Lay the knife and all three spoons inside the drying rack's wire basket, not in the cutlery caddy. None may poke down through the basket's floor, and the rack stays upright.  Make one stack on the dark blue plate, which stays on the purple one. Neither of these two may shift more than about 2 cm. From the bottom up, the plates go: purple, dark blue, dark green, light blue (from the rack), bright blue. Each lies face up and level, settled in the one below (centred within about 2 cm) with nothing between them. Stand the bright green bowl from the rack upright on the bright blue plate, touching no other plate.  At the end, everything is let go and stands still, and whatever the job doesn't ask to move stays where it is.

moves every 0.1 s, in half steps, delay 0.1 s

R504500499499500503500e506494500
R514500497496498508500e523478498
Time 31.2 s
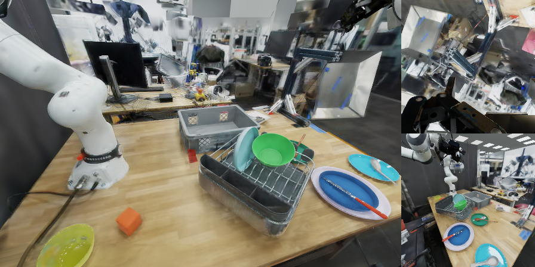C533 R615493391540552576411543517088e596466225

R530504496492494513500e549454500
R549520494487488524500e584424504
R562550495477482531500e622398517
R571598498468478537500e656380539
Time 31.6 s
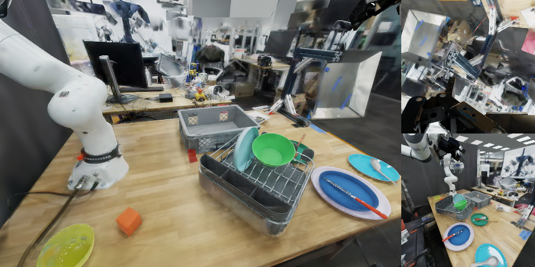C533 R620492390537555575409538517088e600462225

R575656501459474540500e679374571
R569716497451472541500e691382605
R557774482441470538500e691400639
R527714486456476526500e641434618
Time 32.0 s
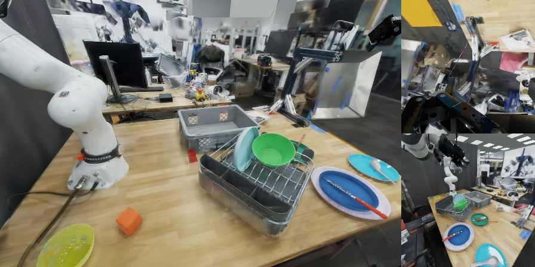C533 R635512388520574565403523504088e620447231

R516738467454476520500e624456637
R512762437449476518500e610476650
R506700445462480511500e578488615
R511724418458478508500e570502632
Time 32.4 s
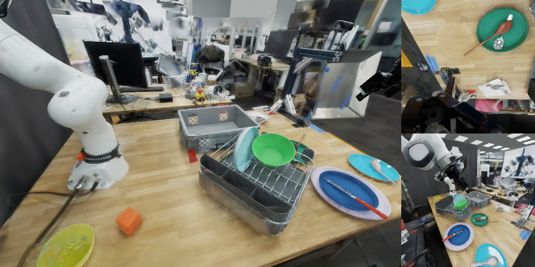C533 R639545382506588547401511491088e638439247

R515738387453476504500e557516645
R524754350448476501500e546528656
R518686388461482499500e529526619
R522664386465482497500e516532613
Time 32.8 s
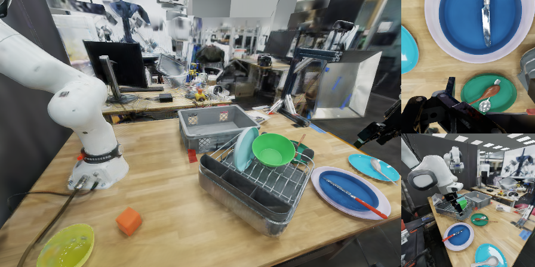C533 R642585361498598520402502479088e648440267

R525638390469482496500e507536599
R529620390473482495500e500534585
R524588417479486495500e497528565
R516550456490490497500e497518539
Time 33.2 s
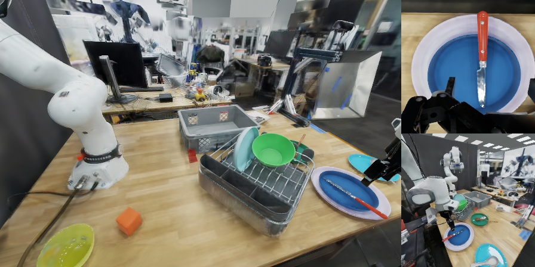C533 R645606343499600502404499472088e649445282

R508520487497494497500
R507504502
R505498507
R505496507
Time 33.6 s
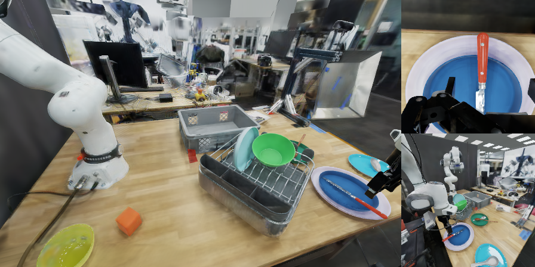C533 R646611338500600498404499471088e649447286

R505496507
R505496507
R502496506
R501498504
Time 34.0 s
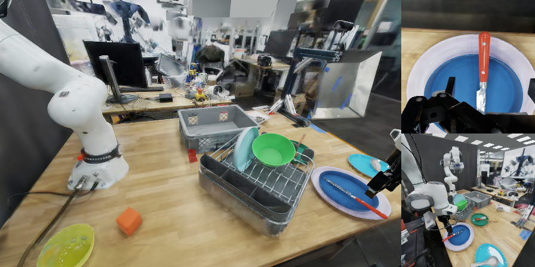C533 R647611339500600498405500470088e649447286

hold
hold
hold
hold
R498514507501498502477
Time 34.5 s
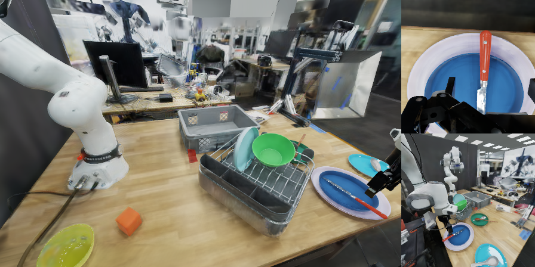C533 R647611339500600499405500469088e649447286

R496532514501496502477
R496550518501496502460
R495564521498496501465
R493560517498498501475
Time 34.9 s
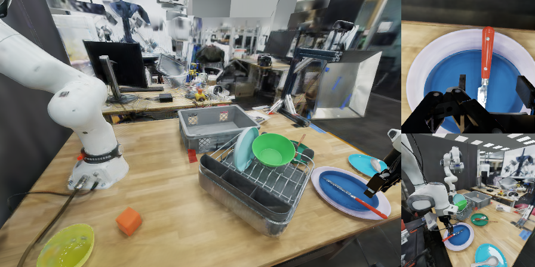C533 R647613341500600500406500467059e648449289

R495558515498498501480
R495554510498500501490
R496548508498500501495
R496540506
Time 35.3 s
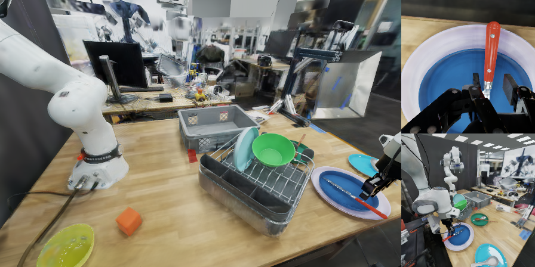C533 R646619343500600500406500466034e648453297

R496534506
R497532503
R496532501
R496532501
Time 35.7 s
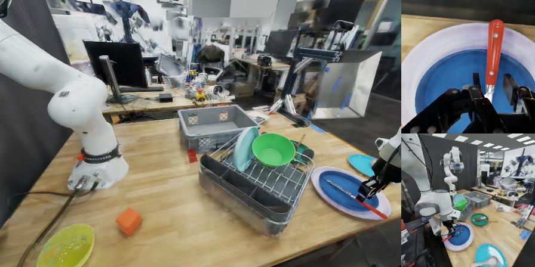C533 R646623343500600500406500466034e648456301

R496534501
R496528501
R497522499
R497516499
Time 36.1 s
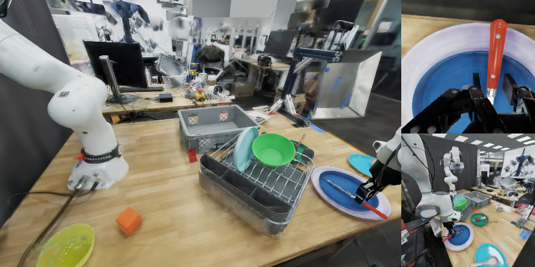C533 R646625343500600499406500466034e648458303

R497514499
R498512501
R497512499
R497510499498500501466
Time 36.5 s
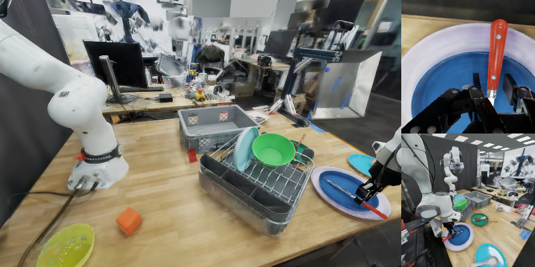C533 R646626343500600499406500466034e648459304

R497508499498500501466
R498504501500500500469
R498502501500500500480
R498500501500500500486
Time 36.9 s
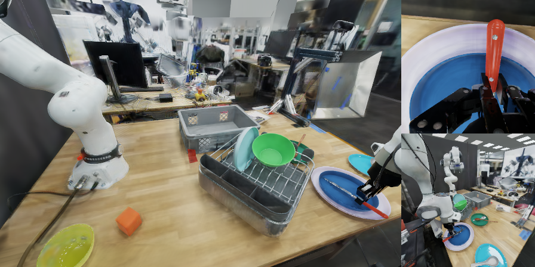C533 R646627343500600499406500466014e648460305

R498500501500500500486
R498500501500500500486
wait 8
R499474498
R497450499
R482408498499498504490
R466370495496494508490
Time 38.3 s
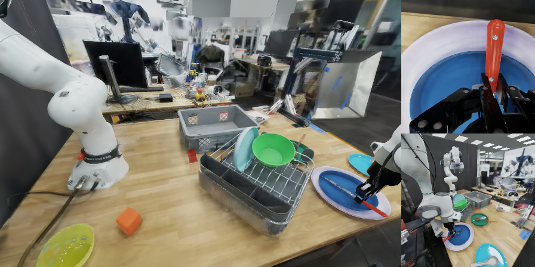C533 R645626344500600499406500466014e648458303

R447342489496490512490
R441328483495488515490
R441328476495486515490
R442332474495484515490
